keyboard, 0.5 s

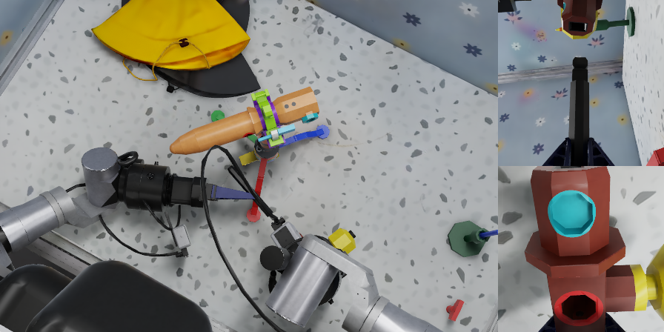R 139 1206 19, 15 99 7, 79 -17 59, 26. L 2 1194 164, 99 -1 -15, 3 99 10, 13. Camera 1317, 0 98 18, 100 0 0

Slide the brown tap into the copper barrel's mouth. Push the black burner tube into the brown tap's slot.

R> x26 L> d13 r2 s6 i4 e1 l2 x13
